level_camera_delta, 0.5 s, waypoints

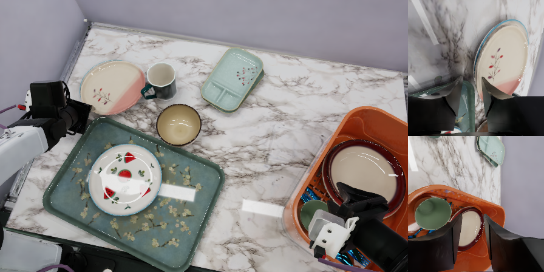R 253 520 74, -43 57 70, 20 -70 69, 42. L -355 706 346, -20 77 60, 35 -52 78, 37. Camera 751, -1 93 36, 100 1 0

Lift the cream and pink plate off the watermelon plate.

R347479541516483520504 L498490509504499500501
